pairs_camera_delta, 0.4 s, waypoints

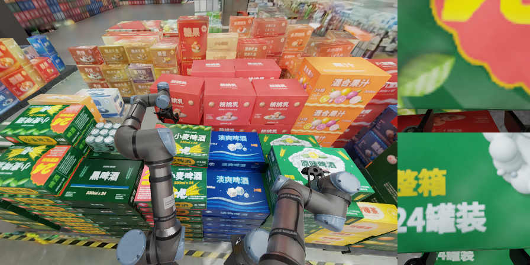R 510 313 797, 6 48 88, 99 7 -11, 87. L -217 -57 1185, 2 76 65, -99 -6 11, 87. Camera 1865, -3 -71 -71

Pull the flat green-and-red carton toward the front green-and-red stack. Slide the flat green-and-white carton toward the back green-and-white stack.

R: position x=-5 y=-26 z=-2 rotation rx=+0.8 ry=+1.6 rz=+0.9 grip=+1 | L: position x=+0 y=+0 z=+0
